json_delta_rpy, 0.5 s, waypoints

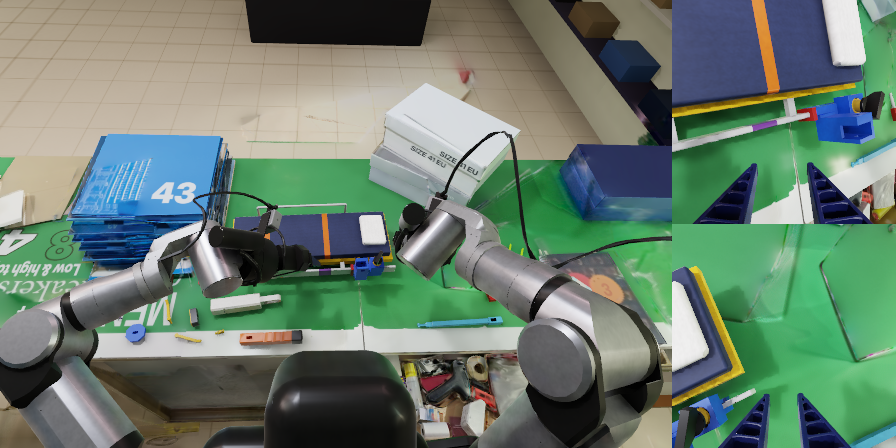R 463 -240 169, 51 -17 -84, -37 -93 -4, 21. L 442 8 152, 40 -58 -71, -13 -80 59, 36. Camera -5 -1 922, 59 -6 -81, -4 -100 4

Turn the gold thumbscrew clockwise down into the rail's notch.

{"right": {"position": {"x": 9.6, "y": 88.7, "z": -7.3}, "rotation": {"roll": 12.5, "pitch": 28.0, "yaw": -2.8}, "grip": 0.18}, "left": {"grip": 0.34}}
